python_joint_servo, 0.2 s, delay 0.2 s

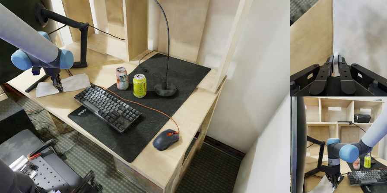R joints -153 -64 114 -140 -90 -118, 422 361 29, 0 0 -100, 57 82 0, 9. Camera 84 -448 615, 62 44 -65, 58 -81 0
arm.servo_j([-2.675, -1.110, 1.989, -2.452, -1.575, -2.067])
arm.gripper.move(0.009)

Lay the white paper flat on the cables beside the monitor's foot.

arm.servo_j([-2.675, -1.106, 1.990, -2.454, -1.576, -2.068])
arm.gripper.move(0.000)
